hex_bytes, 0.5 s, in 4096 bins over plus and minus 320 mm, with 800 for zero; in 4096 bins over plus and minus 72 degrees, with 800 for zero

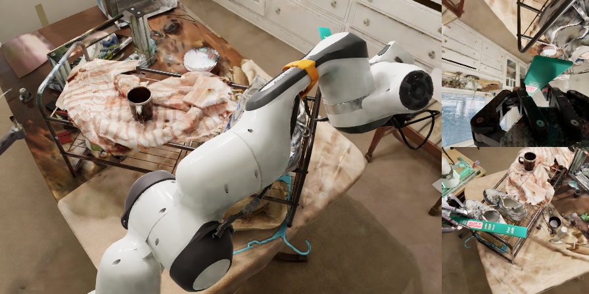R 303 699 780, -8 62 78, -99 1 -11, 33. Camera 1245, 0 78 62, 100 0 0

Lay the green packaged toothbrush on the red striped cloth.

762B4492D7C47FA7A6FEE
